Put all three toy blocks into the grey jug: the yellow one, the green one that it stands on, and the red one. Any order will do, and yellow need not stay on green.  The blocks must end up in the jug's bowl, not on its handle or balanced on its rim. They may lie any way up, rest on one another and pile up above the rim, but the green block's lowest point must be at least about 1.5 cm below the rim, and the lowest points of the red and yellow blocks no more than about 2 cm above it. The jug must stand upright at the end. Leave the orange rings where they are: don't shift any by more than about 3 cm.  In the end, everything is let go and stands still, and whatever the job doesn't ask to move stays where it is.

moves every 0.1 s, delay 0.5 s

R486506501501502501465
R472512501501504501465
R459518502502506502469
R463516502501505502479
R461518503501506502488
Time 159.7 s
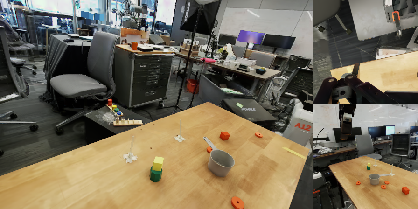C526 R656524338525596490412519457088e685430237

R459518504501507502500
R454519504502508503500
R462514504501506502500
R460513505501506502500
R458514506501507503500
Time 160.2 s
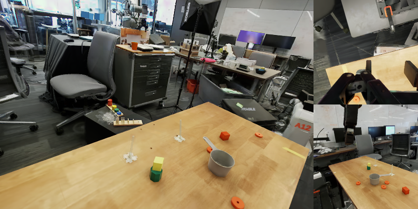C526 R648528338524597491410519460055e683429241

R452516506502508503500
R461513505501507502500
R459514505501507502500
R456514506501507503500
R451516506501508503500
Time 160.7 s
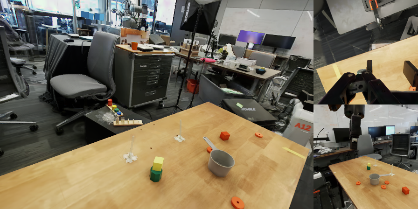C526 R635534338522597491408518466053e679427248

R460513505501507503500
R458514505500507503500
R456516505501507503500
R451517505501508503500
R459514504500506502500
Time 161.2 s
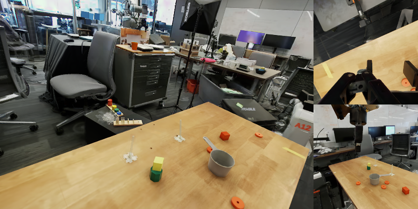C526 R622540339519598492405516473053e673425255

R458515504500507502500
R455516505500507503500
R450517505501508504500
R459514504500507503500
R458515503500507503500
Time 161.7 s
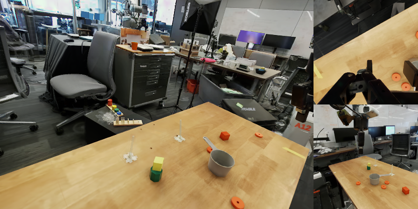C526 R608546340517598493403515480053e667425264

R455516504501508503500
R450517504501508503500
R459514503500507502500
R458515504500506502500
R456516506501507502500
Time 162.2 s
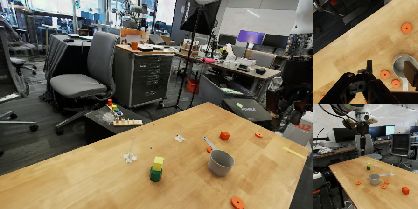C526 R595552340514599493402513486053e660426272

R452518507502508503500
R461515506502506502500
R460516507502506501500
R458517508502506501500
R453518509503507502500
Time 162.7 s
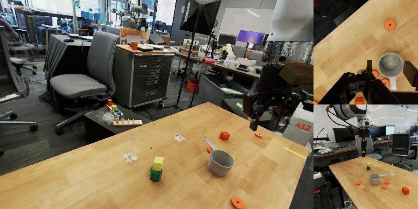C526 R581558340511599493401511493053e652429280

R461515508503505501500
R460516508503505501500
R458517508503506501500
R453518509503507502500
R461515508502505501500
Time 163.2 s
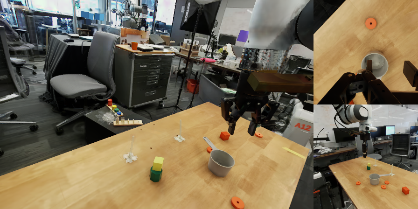C526 R568563340508599493400508501053e645433287

R460517509502505501500
R458517510503506501500
R453519511504507502500
R462515510503506501500
R461517510503506501500
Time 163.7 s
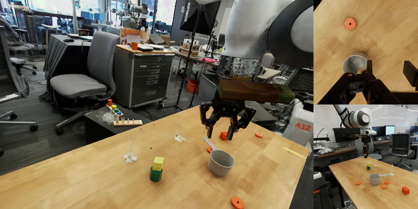C526 R554569341506600495401506508053e637439293

R458518511503506501500
R456518512504506501500
R462515511504505501500
R465515510503505501500
R470512510503505501500
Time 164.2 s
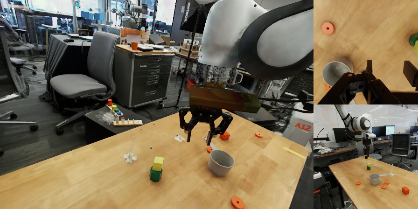C526 R540575341504600495401504515053e628446298

R473510511503505500500
R476508510503504500500
R479507509503503500500
R483506508503503499500
R486504508503502499500
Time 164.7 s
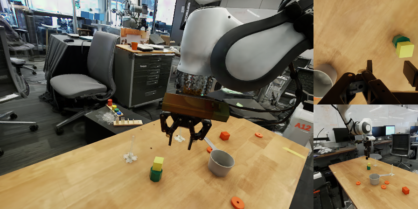C526 R528581341501600496402502521053e620454300

R488503507503502499500
R489503507502502499500
R490503507502502499500
R492502507502502498500
R495501506502502498500
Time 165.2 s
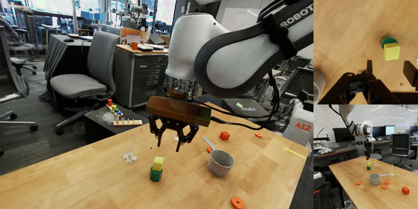C526 R520584342500600497403500524053e616460301

R497500505502501498500
R499499505502501498500
R500498505502501498500
R500498505502501498500
R500498504
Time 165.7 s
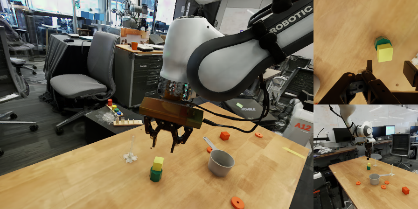C526 R517586343499600498403499526053e614462302

R500499502
hold
hold
hold
hold
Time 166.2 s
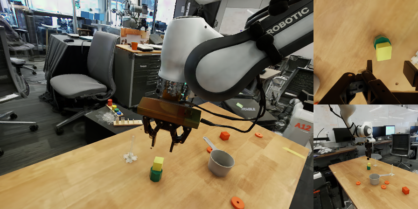C526 R517586344499600499404500527053e613463302

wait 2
R499511499
R499520498500499500500
R498527498
R497523499
R494520500501498502500
R494517501501498502500
R493514501501498502500
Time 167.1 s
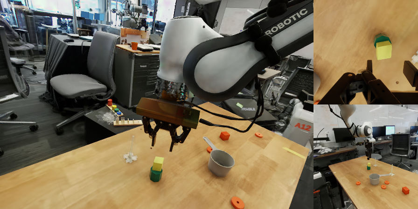C526 R517586344501600500404501527053e612464301

R494513501501499503500
R494512501501499503500
R495511501501499503500
R495511501
R495510501
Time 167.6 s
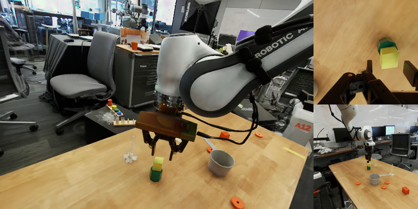C526 R518594343503600499403503525053e610468302

R495507501
R495505502
R495502502
R495501502
R495501502
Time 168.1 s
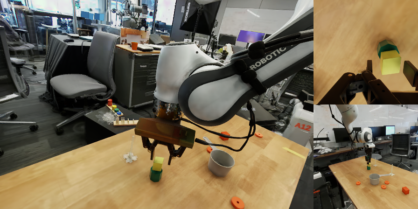C526 R517598342502600499403502525053e609470303

R496501502
R497501501
hold
hold
hold
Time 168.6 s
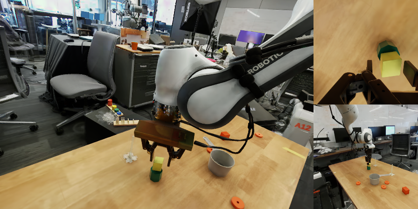C526 R517600342502600499403502525053e609471303

hold
hold
R501500500500499500460
R501499500500499500460
R501499499500499500460
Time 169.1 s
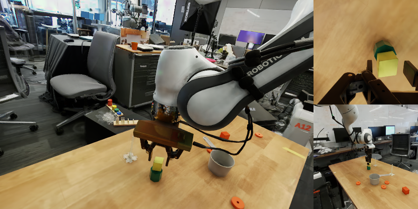C526 R516600343500600500403500525053e608471303

R501499499500499499460
R501499499500499499469
R501499499500500499472
R503476500499499500472
R504452500499498500472
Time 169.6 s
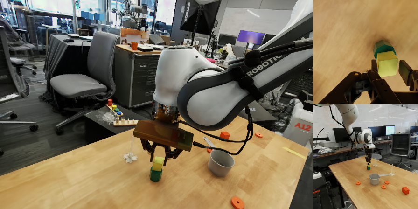C526 R516600343500600500403500524035e609471303

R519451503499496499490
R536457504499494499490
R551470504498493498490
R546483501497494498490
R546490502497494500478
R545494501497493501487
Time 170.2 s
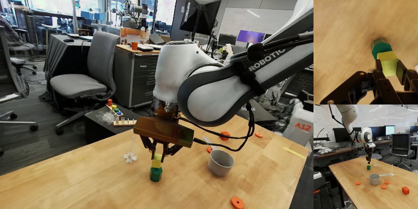C526 R515596344499600501402499522028e610469302

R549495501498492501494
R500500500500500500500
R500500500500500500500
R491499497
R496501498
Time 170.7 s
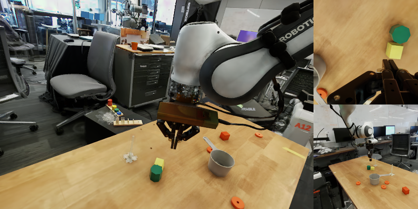C526 R528587348502600502401501514003e617459302

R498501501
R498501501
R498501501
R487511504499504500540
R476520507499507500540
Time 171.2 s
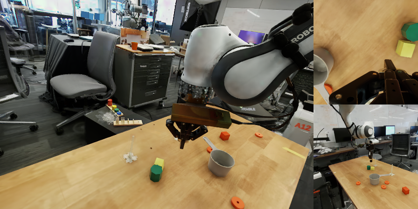C526 R533587349502600502400501509000e620456302

R471525508499507500540
R465531508498508500540
R462534508498508500532
R469527508499507500523
R474527507499507500514
R481526506499506500505
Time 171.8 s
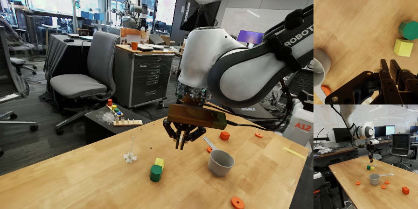C526 R530590350501600502401501513017e618459303

R486521504499505500500
R490519502499504500500
R493517501499503500500
R494515500
R494511500
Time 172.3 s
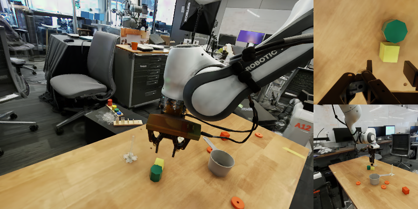C526 R521600353500600501402500520054e611471307

R494510500
R494509500
R495509500
R495509500
R495509501
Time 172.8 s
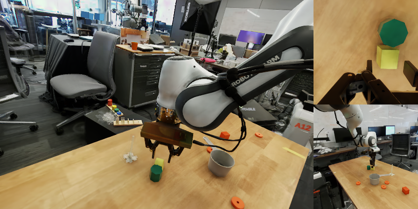C526 R519608353501600500403501523054e608478308

R494507501
R494504501
R494502500
R494500500
R494500500
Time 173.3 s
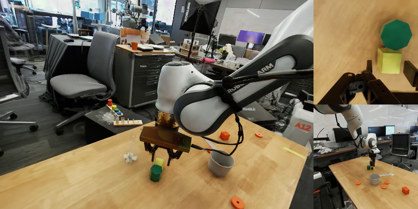C526 R519611353501600500403501523054e607481308

R495500500
R496500500
R497501499
R498501499
hold
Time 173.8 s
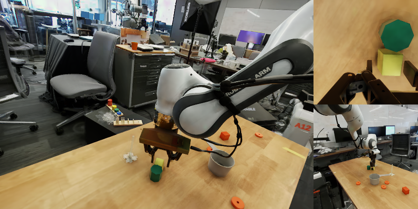C526 R519612353501600500403501523054e607482308

hold
hold
hold
R500499500500500500460
R500499500500500500460
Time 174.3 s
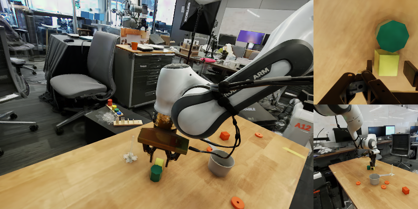C526 R518613353500600500403500524054e606482308

R500499500500500500460
R501499500500500500460
R501499500499500499469
R501499500499500499470
R504478498500500499470
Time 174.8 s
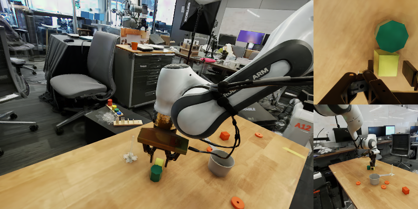C526 R518613353500600500403500525046e606482308

R507457496
R516438496499496499490
R526425494499492498490
R541434494498490498490
R554448494498489498490
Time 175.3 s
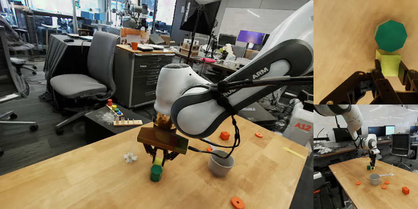C526 R517612353500600500403500525030e607481307

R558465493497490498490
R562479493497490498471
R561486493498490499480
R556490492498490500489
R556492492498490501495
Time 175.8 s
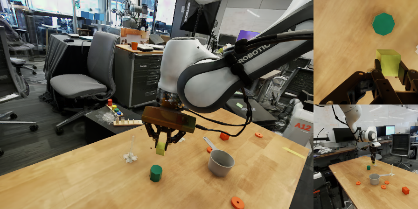C526 R519594356499600502402498519030e611470306

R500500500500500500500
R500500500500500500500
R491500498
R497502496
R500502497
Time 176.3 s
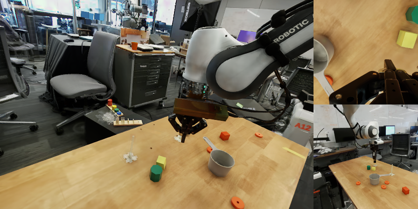C526 R537588359501600500400501509000e620458306

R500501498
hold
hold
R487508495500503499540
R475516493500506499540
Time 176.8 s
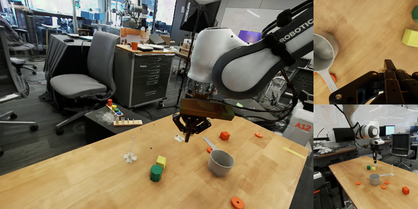C526 R539588359501600501400501508000e622457306

R467522491500507499540
R462527491500508499540
R460529493500509499532
R466525497500508499523
R472528500500508499514
R479528502500508499500
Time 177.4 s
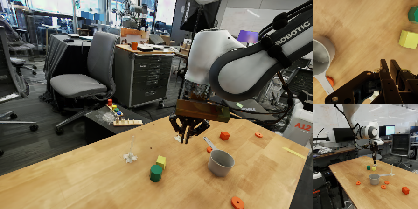C526 R535590358500600500401500512017e620459306

R485524503500506499500
R491523504500504499500
R495520504
R498517503
R499513503
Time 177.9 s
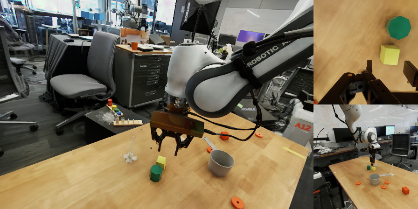C526 R523600353500600500402500522054e612470306

R499510503
R498509503
R498509502
R498510502
R498510502
